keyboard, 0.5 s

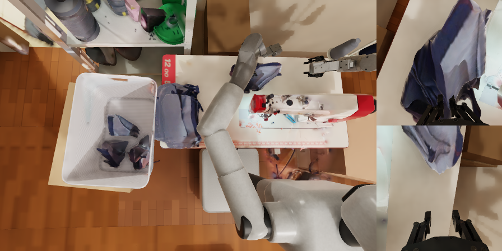R 591 793 377, -31 90 32, -18 -38 91, 36. L 346 858 373, 34 94 8, 45 -9 -89, 10. Camera 1008, 5 99 13, 100 -5 0

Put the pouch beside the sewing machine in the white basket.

L> a105 r60 s15 i11 q21 l9 x10
